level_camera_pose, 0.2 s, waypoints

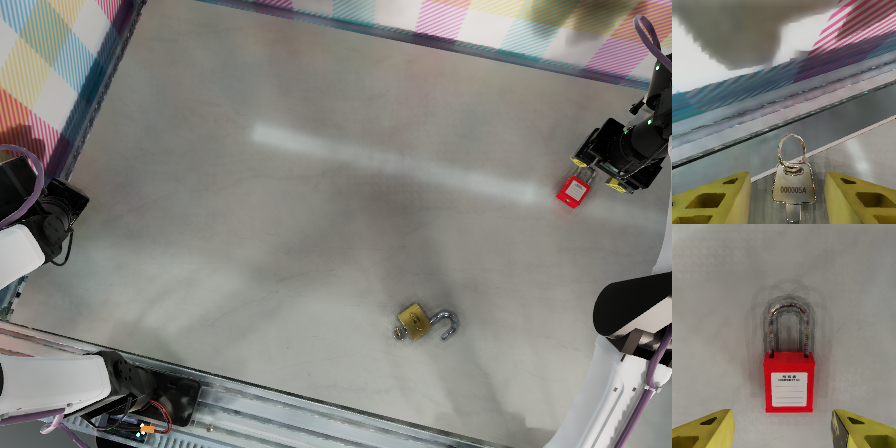R 443 670 280, 8 99 9, 78 0 -62, 46. L -489 730 238, -43 78 46, 57 -15 81, 35. Camera 748, 1 96 27, 100 -1 0
R611667320508599509578500438046 L378682310457578546557485581035

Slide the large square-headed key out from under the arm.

L378684310457577546558484580034
